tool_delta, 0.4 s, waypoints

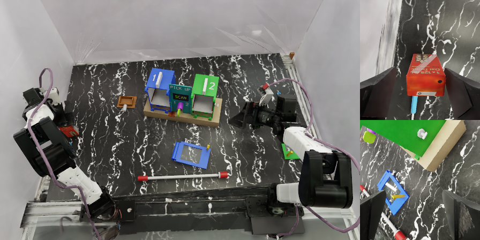R 207 837 500, -71 42 57, 69 58 43, 89. L -514 894 520, -16 85 49, 96 1 29, 72. Camera 967, -2 86 51, 100 3 0

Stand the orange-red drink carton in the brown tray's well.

R500500500500500500501 L490507504497498500462
